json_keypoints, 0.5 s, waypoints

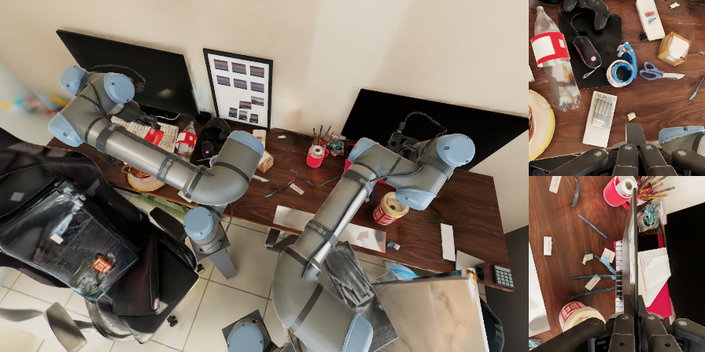R 694 38 445, 22 43 -88, 73 53 44, 4. L 4 550 447, 44 4 -90, 65 -71 28, 0. Camera 77 -209 1194, 22 45 -86, 90 -45 0
{"right": {"points": [667.8, -13.7, 550.6, 685.0, 31.1, 440.0, 702.7, 44.0, 450.6]}, "left": {"points": [-48.1, 545.5, 554.9, 10.7, 543.2, 449.8, -2.4, 557.6, 444.1]}}

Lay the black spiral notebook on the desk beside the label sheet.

{"right": {"points": [623.2, 68.5, 481.1, 605.6, 105.8, 367.9, 611.8, 123.6, 374.6]}, "left": {"points": [-48.2, 545.2, 555.1, 10.5, 543.2, 450.0, -2.5, 557.4, 444.4]}}
